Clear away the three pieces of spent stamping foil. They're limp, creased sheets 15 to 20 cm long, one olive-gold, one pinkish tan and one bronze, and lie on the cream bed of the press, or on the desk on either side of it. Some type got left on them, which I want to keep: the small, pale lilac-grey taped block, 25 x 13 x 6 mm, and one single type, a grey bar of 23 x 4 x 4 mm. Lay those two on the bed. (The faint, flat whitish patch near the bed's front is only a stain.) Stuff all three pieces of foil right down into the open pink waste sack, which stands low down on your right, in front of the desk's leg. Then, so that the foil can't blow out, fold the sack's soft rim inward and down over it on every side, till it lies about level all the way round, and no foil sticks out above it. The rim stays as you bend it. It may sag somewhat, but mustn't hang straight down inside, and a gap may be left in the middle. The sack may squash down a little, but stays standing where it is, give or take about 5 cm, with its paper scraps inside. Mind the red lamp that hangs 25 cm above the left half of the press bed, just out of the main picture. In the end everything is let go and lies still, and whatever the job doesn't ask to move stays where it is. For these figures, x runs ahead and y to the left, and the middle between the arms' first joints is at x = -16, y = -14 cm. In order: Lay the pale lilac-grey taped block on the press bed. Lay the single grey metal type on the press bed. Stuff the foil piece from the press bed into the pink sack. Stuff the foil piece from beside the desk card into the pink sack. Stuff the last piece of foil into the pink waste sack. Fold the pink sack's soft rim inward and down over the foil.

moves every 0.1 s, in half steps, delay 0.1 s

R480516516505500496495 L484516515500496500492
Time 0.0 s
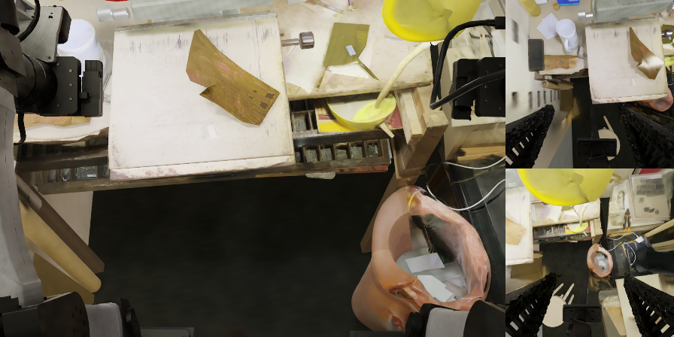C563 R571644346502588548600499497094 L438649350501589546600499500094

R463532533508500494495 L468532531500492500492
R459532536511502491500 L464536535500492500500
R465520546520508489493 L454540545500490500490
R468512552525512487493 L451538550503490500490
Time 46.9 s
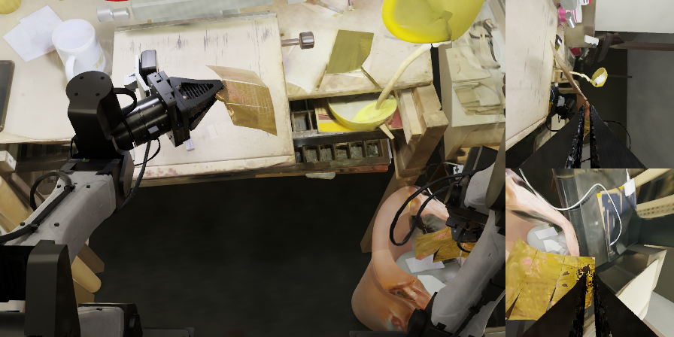C563 R609746337557582509582443495011 L488659365585507553504400507008

R534542498502502477490 L511500476506510498492
R533534509509502480490 L511504476504510499492
R532536520515504483490 L509504480502510499492
R525562515511504488490 L506498485503506500492
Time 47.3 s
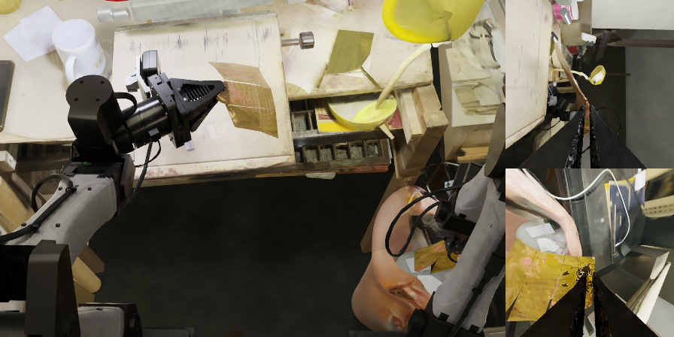C563 R610758336560580508580440497011 L489659363586505551503400505008

R521542504507504489490 L504498492
R514540504508504491490 L502498496
R509546508511504491490 L500496497
R504554505509504492490 L499496498
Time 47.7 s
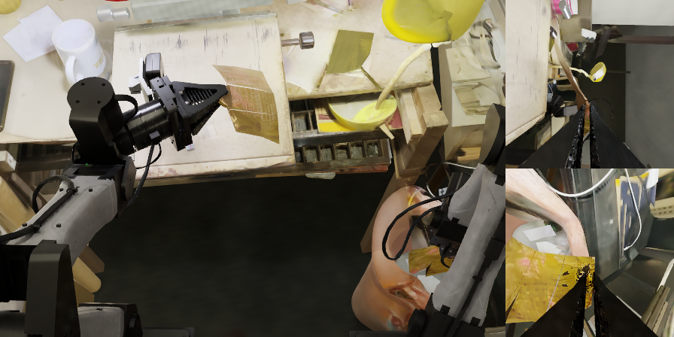C563 R611768337560579508580440497011 L490659362587504549502400505008

R495560497507506496490 L499496498
R487560500509506495490
R488546507511504494490
R483552501507504496490
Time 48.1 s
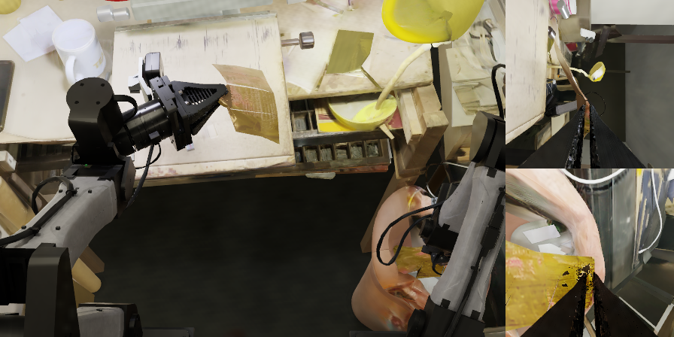C563 R609778337560580508580440497011 L490659362587504549502400504008

R481558495506506498490
R485550494506506498490
R484548490506506498490
R487540490506506498491
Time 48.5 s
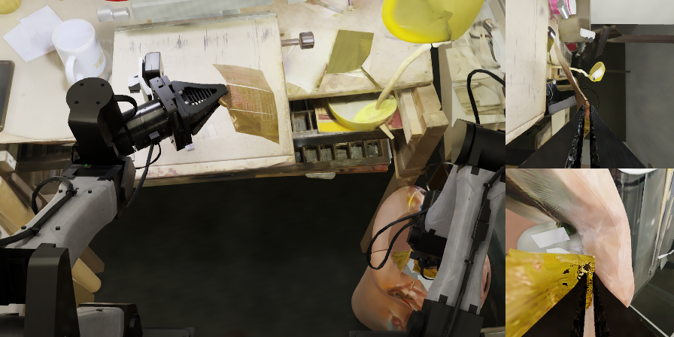C563 R605790338558581509581442496010 L490659362587504549503400503008

R486540493506506498491
R488534492504504499491
R490526488504504502491
R490522485504504505491
